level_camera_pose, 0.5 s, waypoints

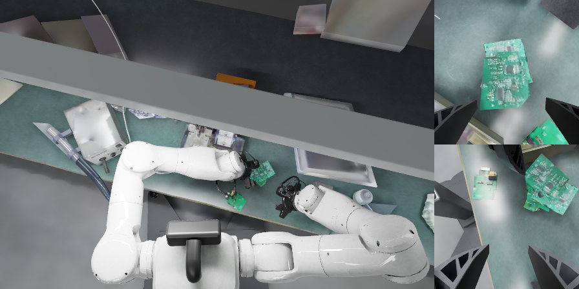R 270 1156 145, -26 95 16, 52 0 86, 46. L 155 1208 268, 43 90 9, 29 -5 -95, 89. Camera 1344, 1 95 31, 100 -1 0
R567789286474595516552500586046 L539802317543590509529495405089

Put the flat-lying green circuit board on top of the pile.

L510779304543590512529498404090
